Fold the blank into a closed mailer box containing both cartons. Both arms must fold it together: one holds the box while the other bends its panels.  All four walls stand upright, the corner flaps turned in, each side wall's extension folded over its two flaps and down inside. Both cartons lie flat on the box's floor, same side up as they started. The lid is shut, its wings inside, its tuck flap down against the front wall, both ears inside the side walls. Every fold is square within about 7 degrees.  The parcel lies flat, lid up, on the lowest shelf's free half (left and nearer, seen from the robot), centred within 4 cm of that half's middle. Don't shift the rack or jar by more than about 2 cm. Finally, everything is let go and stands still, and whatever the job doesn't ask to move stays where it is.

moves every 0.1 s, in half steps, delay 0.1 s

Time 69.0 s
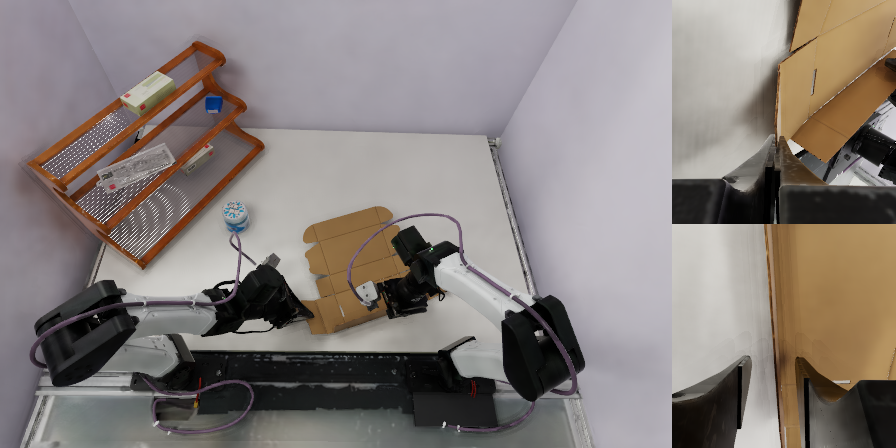C559 R552737329468594489470501595034 L498736326564568536564427522001

R499444498
R499416498
R497396502
R496424501496516498500
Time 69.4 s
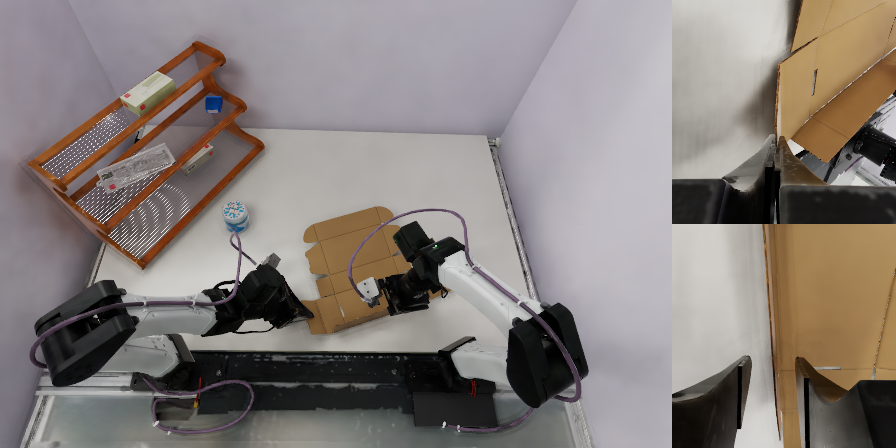C559 R551730330467594491470499595034 L498736326564568536565427522001

R498456497491532494500
R497482495488546493500
R493488504491554494500
R491486516496558493500 L502498499500494500500
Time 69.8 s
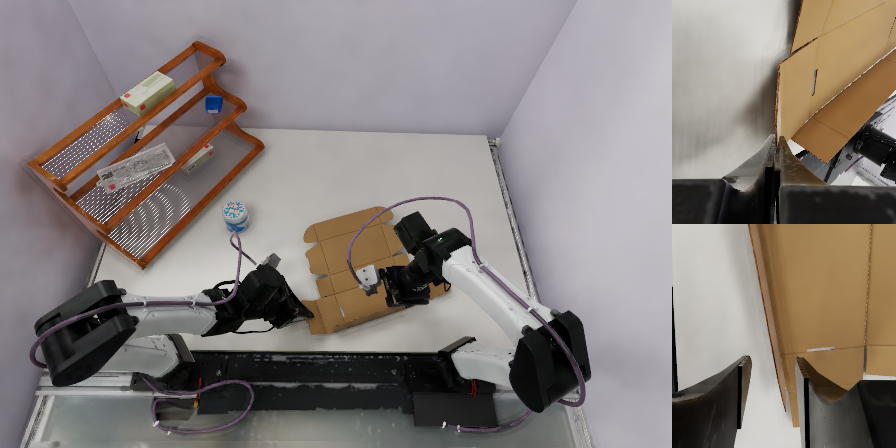C559 R550724329467594493483502599034 L498736326564568536565427522001

R489484527500562493500 L502500499500490500500
R486484533503562493500 L500500500500484500500
R484484537504562492500 L497498502499478498500
R482484538506562494500 L496498505499474498500
